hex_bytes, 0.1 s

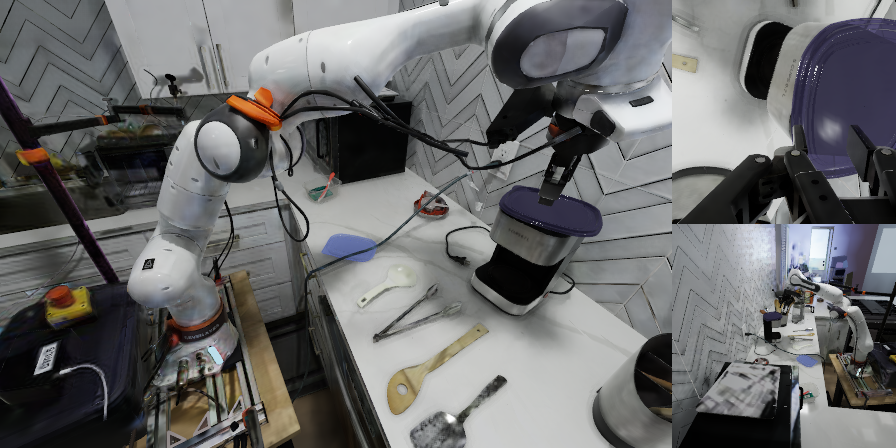R 379 239 433, 25 93 27, 61 -37 70, 35. Camera 573, -1 57 82, 100 2 0

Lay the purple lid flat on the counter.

7E77F58538008008009AA
